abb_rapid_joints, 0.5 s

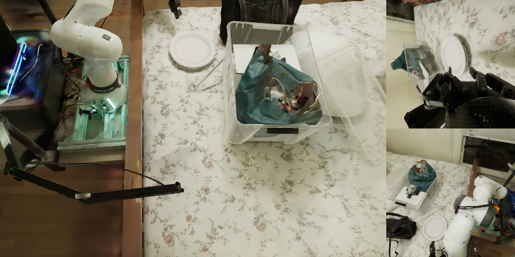R joints 65 56 6 -73 -36 85 62, 336 477 121, 29 -73 -62, -21 58 -79, 60. Camera 310 -715 1068, 4 46 -89, 100 -8 1
MoveAbsJ [65.4,55.9,5.7,-73.3,-35.8,85.0,62.4], vmax, fine, tool0;
g_MoveTo 60.2;

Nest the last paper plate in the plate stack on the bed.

MoveAbsJ [64.8,54.5,6.2,-75.0,-35.8,85.3,62.2], vmax, fine, tool0;
g_MoveTo 59.6;
